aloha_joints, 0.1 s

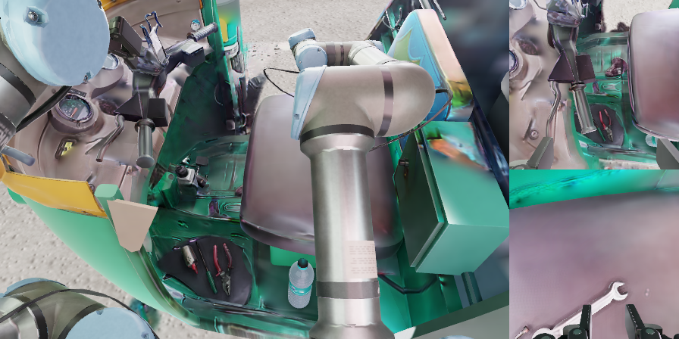R joints 95 -28 48 -90 -112 112, 745 -140 72, -31 -41 -86, -94 29 20, 33. L joints 72 -127 110 -101 -80 -16, 372 300 537, 50 1 -87, 0 -100 -1, 87. Camera -122 1 840, 67 10 -74, 9 -99 -5
[1.260, -2.208, 1.927, -1.761, -1.402, -0.275, 1.00, 1.652, -0.486, 0.837, -1.571, -1.947, 1.962, 0.37]

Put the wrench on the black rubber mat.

[1.260, -2.208, 1.927, -1.761, -1.402, -0.275, 1.00, 1.636, -0.420, 0.739, -1.478, -1.920, 2.236, 0.37]
